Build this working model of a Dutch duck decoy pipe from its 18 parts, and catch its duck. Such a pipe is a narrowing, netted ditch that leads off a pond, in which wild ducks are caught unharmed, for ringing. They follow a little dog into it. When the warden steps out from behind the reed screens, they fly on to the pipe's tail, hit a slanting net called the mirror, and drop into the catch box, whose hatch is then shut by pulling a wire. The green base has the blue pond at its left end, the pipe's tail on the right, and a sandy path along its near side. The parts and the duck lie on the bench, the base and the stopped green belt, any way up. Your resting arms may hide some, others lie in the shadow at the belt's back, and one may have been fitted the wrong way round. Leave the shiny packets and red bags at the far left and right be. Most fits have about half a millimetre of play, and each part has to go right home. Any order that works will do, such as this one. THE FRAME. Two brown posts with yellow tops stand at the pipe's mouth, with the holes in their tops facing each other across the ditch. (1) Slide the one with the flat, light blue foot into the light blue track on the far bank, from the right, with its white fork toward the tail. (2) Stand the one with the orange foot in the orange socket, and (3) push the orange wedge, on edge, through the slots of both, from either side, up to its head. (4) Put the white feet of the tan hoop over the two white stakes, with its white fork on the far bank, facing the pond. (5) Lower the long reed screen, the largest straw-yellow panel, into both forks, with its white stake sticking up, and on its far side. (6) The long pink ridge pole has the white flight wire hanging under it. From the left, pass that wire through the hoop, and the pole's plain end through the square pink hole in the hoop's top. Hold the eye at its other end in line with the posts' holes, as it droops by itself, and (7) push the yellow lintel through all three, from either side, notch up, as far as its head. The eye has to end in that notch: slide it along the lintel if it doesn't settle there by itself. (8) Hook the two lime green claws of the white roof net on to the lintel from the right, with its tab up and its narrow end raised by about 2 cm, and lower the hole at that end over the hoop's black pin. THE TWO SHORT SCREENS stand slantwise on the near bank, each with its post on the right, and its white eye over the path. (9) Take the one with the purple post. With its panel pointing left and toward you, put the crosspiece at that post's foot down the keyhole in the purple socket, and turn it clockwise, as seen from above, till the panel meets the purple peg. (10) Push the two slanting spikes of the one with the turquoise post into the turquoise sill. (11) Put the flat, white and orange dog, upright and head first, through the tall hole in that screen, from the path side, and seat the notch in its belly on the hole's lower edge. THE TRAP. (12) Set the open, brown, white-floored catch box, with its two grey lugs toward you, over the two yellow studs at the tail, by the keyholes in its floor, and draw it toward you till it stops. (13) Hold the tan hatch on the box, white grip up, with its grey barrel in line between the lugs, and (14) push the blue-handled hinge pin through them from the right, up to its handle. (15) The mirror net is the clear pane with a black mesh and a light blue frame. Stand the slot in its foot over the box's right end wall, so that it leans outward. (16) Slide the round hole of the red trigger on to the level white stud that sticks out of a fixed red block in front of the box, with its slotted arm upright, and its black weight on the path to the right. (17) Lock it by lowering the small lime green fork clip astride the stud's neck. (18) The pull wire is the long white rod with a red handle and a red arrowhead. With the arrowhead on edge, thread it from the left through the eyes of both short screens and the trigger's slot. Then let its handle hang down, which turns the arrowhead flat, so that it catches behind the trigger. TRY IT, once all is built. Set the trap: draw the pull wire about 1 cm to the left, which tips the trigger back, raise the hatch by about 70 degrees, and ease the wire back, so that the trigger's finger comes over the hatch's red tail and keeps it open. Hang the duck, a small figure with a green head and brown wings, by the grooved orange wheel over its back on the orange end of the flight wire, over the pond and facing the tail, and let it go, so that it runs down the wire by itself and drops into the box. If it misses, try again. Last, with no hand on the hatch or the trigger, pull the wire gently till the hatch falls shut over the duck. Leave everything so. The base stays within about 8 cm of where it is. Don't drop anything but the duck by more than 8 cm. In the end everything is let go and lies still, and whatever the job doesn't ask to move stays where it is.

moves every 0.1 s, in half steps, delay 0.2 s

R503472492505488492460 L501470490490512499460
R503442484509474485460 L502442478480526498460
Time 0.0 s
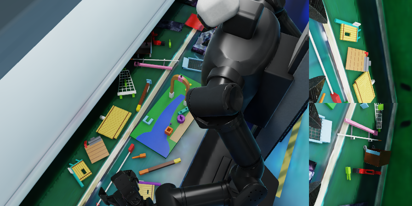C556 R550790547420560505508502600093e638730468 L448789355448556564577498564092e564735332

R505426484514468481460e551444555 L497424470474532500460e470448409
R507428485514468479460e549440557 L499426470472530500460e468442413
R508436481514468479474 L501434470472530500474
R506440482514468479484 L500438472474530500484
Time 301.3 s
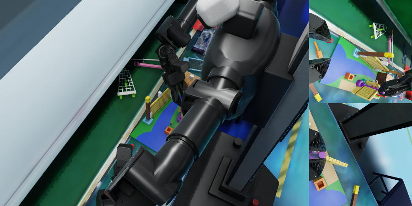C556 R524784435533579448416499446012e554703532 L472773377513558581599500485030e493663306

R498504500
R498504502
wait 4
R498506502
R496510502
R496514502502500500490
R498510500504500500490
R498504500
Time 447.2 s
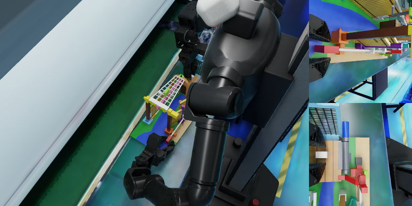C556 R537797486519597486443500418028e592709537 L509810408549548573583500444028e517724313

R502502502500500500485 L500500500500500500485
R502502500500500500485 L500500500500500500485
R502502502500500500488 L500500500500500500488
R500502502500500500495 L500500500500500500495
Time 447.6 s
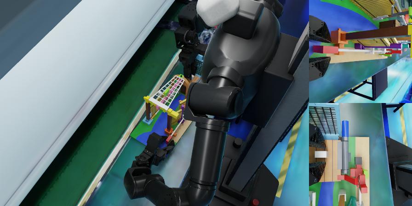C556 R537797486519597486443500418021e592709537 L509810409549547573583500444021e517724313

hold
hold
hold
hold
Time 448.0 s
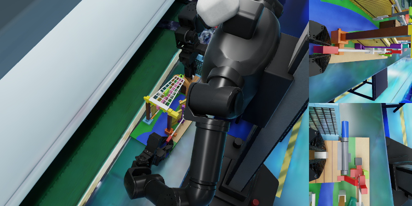C556 R538797486520597486443500418014e592709537 L509810409549547573583500444014e517724313

R500500500500500500487 L500500500500500500492
R500500500500500500487 L500500500500500500492
R500500500500500500490 L500500500500500500493
R500500500500500500490 L500500500500500500493
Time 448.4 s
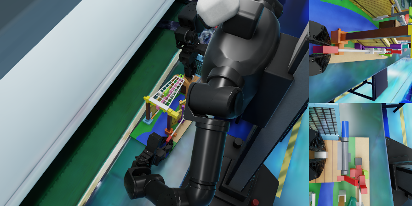C556 R538797486520597486443500418012e592709537 L509810409549547573583500444013e517724313

R500500500500500500490 L500500500500500500493
hold
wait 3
L494500495500500500509
L491500491
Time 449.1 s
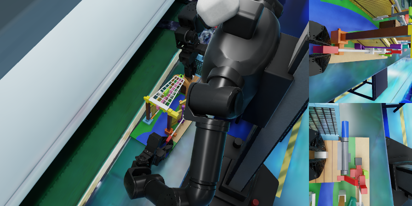C556 R538797486520597486443500418012e592709537 L509810409549547573583500444013e517724313

L489502489
L489500489
L491500491
L489500491
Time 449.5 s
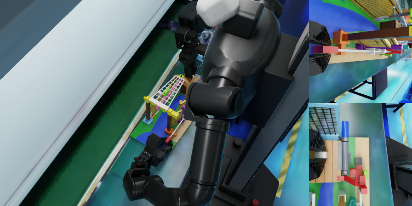C556 R538797486520597486443500418012e592709537 L508810407550547573583500444013e517724313

L489500491498502500500
L489500491
L493502493
L496502496
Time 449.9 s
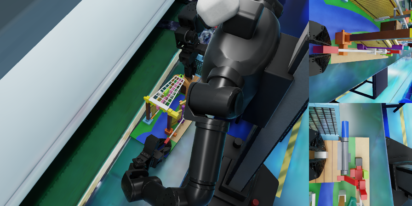C556 R538797486520597486443500418012e592709537 L507810406550547572582499443013e516724314

L496502498
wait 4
R502496498507500509490 L498492498498500504500
R502492498513500517490 L498486498493500505500
R506490497514498521490 L500486500
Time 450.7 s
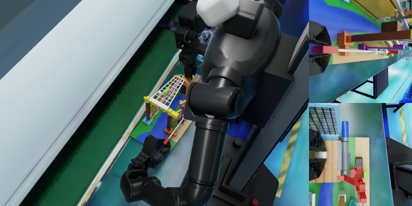C556 R538797486518597487443500418012e593709537 L506810405550548572582499443013e516724313

R507490495514500521490 L502492502
R507490495514500521490
R508492495512498521490
R508492495512498521490
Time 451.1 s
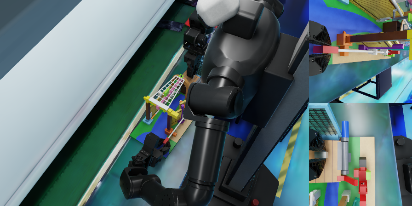C556 R538795486504600498443500418012e599706538 L506809405549551570582499443013e515721311

R508492495514500519490
R511492493514500519490
R513492491512500519490
R515494489512500519490
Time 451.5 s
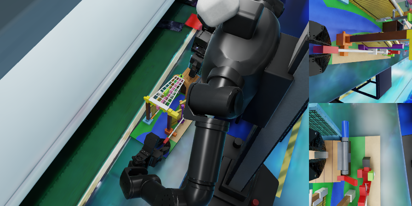C556 R538793486488599508443500418012e605704538 L506809405549551571582500443013e515721311

R515494489512500519490
R517494487512500519490
R517494487513500517490
R517496487513500517490
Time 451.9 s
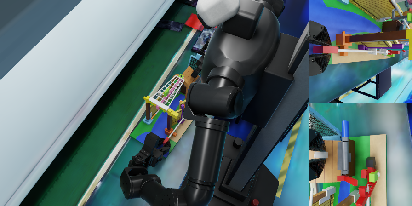C556 R539792486472594519443499418012e610704536 L506809405549551571582500443013e515721311

R515498487512500519490
R519500488513500517490
R519500488513500517490
R517500489512500519490
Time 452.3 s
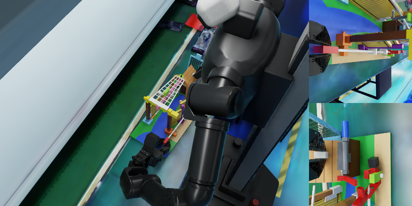C556 R540790485458586528443499418012e615707533 L506809405549551571582500443013e515721311

R517500489512500519490
R517502489513500517490e531522471
R515502489513500517490e529522468
R515500491512502519490
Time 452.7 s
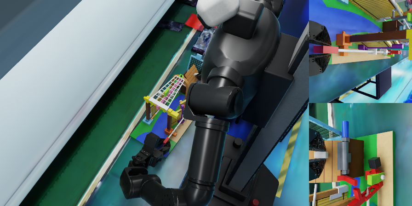C556 R542789484445575537444499417012e619711528 L506809405549551571582500443013e515721311

R515500491514502519490
R515504491514500519490
R513504491512500519490
R510504495507500511490 L504500504
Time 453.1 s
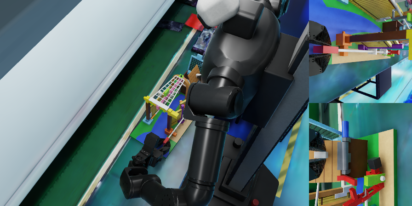C556 R544788482435562544444499417012e623716522 L506809405549551571582500443013e515721311

R506504497 L507500511
Re513498493 L509500513
Re513498491 L511502513
L509502511
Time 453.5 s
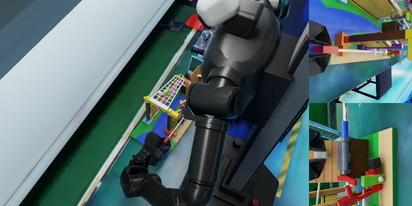C556 R545788481431555546444499417012e624718519 L506808406549551571582500443013e515721311

L505500507
L504500502
L502504500502500498500
L502508500
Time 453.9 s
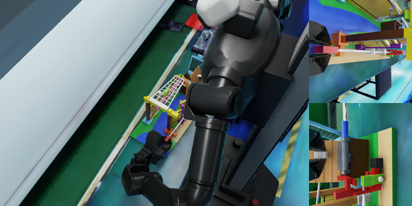C556 R545788481431555546444499417012e626718518 L507809408549551571582500443013e516722312

L502512502504500496500
L502510502504500496500
L502508500
L502504500
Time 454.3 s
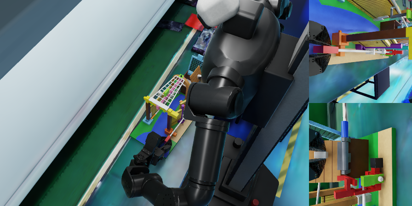C556 R545788481431555547444499417012e626718518 L507810408550549572582501443013e516723313

hold
hold
hold
R500500500500500500514 L500502500500500498514
R500500500500500500510 L500500500500500500508
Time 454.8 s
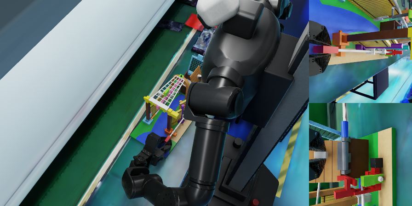C556 R545788481431555547444499417012e626718518 L507810408550548572582500443013e516724314

R500500500500500500508 L500498500500500500505
hold
hold
hold
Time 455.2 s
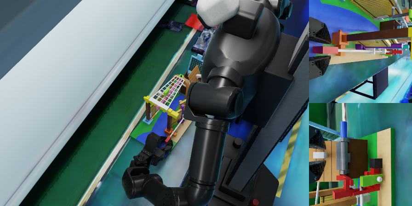C556 R545789481431556546444499417020e626718518 L508810408550548572582500443021e516724314

R509490493 L491492489
R517482487 L484486479
R523484484 L482486476
R515492491 L491492487
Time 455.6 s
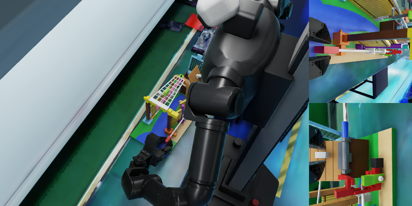C556 R546787481431555547444499417020e626718518 L507809407550548572582500443021e516724313

R513494493 L493494489
R513490493e519492492 L493492489
R513492493e521490490 L491492487
R510492495 L493494489
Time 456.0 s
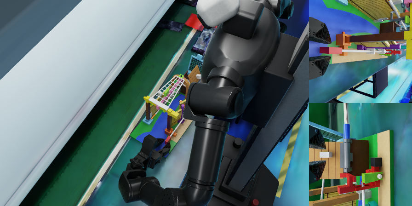C556 R549785478431555546444499417020e628717518 L505807404550548572582500443021e515721312

R508492497 L495494490
R508492497 L495494492
R508494495 L495494492
R508494495 L495494493
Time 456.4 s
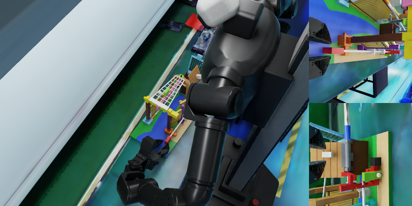C556 R551784477431555546444499417020e630716516 L503806402550548572582500443021e514720311

R504496496 L496498496
R502498500
hold
hold
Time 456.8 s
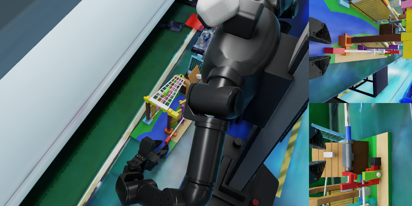C556 R552783477431555546444499417020e631715516 L503805401550548572582500443021e514719310

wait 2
L492496471500486496518
L487494445501472492518
L493504441497476494514
L493504441497476494506
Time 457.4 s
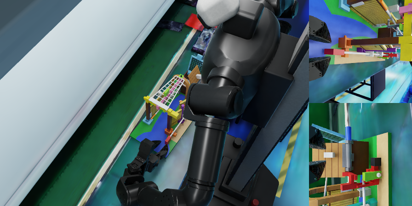C556 R552783477431555546444499417020e631715516 L501804398546546576586499449029e515717309

L486496434501470492500
L491502443499478492500
L493502443497476492500
L486496436499470492500
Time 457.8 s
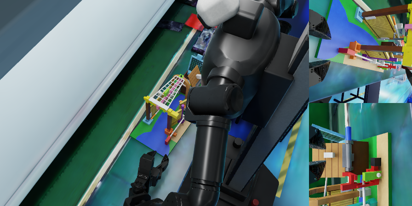C556 R552783477431555546444499417020e631715516 L498804387533544583594494466039e518711304

L495502441499478494500e527488488
L493502443499476494500e533492491
L483496438501468492500
L491500445499476492500
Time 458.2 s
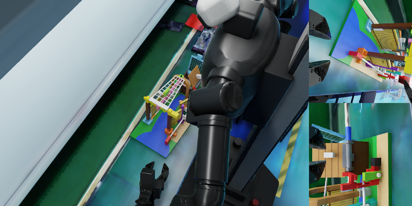C556 R552783477431555546444499417020e631715516 L496803376520543588598490482039e522708301

L495500445499476492500
L485496438501470492500
L495502445499478494500
L495500447499476494500
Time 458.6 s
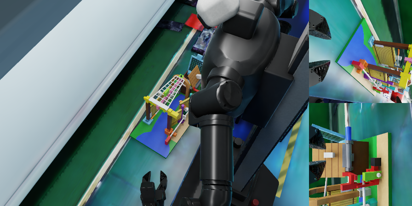C556 R552783477431555546444499417020e631715516 L492802365504541591599485502039e527706300

L486496436501470492500
L495500447499476492500
L493500447499476492500
L485496438501470492500e538494497
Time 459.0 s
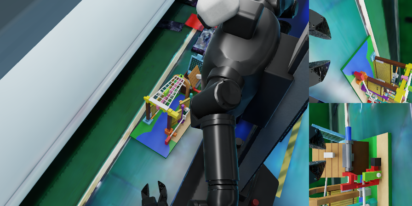C556 R552783477431555546444499417020e631715516 L490801354490542590596480520039e532704298

L495500447501476494500e534496499
L491498447501474494500
L484496436501470492500
L495500447499478492500
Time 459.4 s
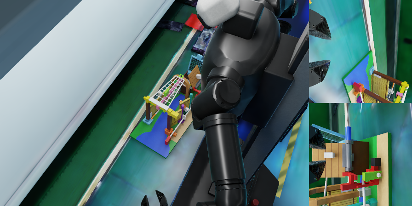C556 R552783477431555546444499417020e631715516 L487801343475542587589475537039e538703298

L494498451499478492500
L488496449501474492500
L492498451501476494500e528492500
L498500474500488496500e522498502
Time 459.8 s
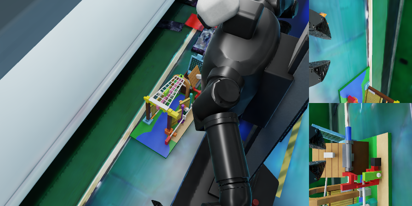C556 R552783477431555546444499417020e631715516 L484800332462543582580471553039e541700297

L494498477500490498500
L492496475500488496500
L496498474500488496500
L498500480500490498500
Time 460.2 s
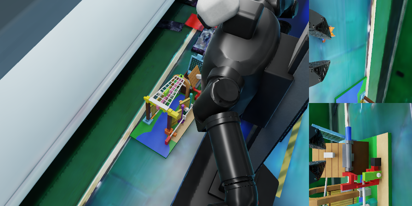C556 R552783477431555546444499417020e631715516 L482799325454544577573469561039e544700297

L499500484500492498500
L499500486500492496500
L499500488500494498500
L499500490500496498500
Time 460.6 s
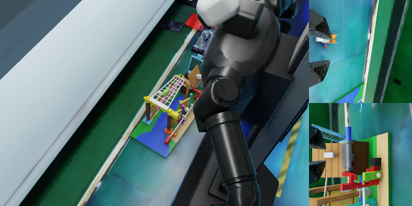C556 R552783477431555546444499417020e631715516 L482799321450545574568467566039e545699297

L497500488500494498500
L497500490500494498500
L501500494
hold
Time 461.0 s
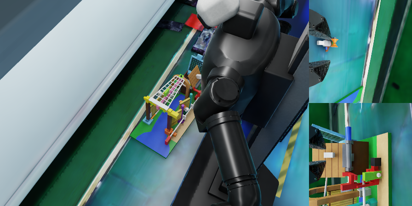C556 R552783477431555546444499417020e631715516 L481799319448545572565466568039e546698297

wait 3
L480516516
L465530529
L461530535
L478518518
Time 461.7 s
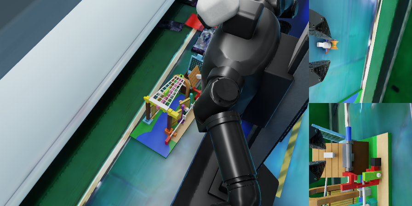C556 R552783477431555546444499417020e631715516 L479801320447546571564466569039e545699297

L485516515
L485522513
L482520517
L487518513
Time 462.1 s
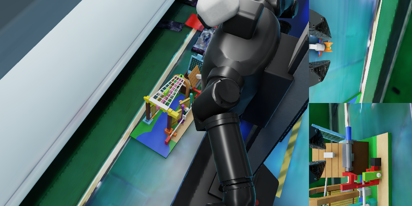C556 R552783477431555546444499417020e631715516 L474805324447545572564466569039e543703299

L491516509
L495514506
L495512506
L498512504
